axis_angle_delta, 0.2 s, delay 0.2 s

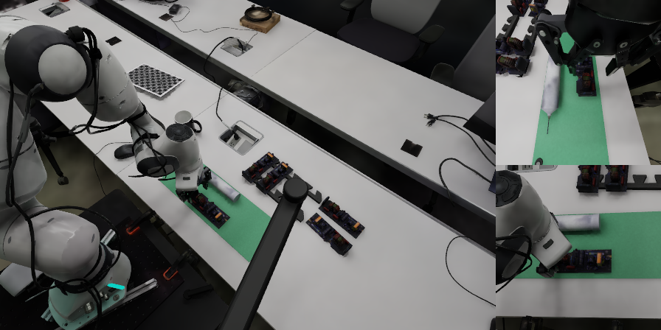R 374 34 82, 0 0 -100, -100 -1 0, 71. Camera 145 -435 977, 41 39 -82, 69 -73 0

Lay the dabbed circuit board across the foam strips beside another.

position: 0.6 -0.1 -2.8; rotation: 0.46 0.59 0.66 0.6; gripper: 7.0
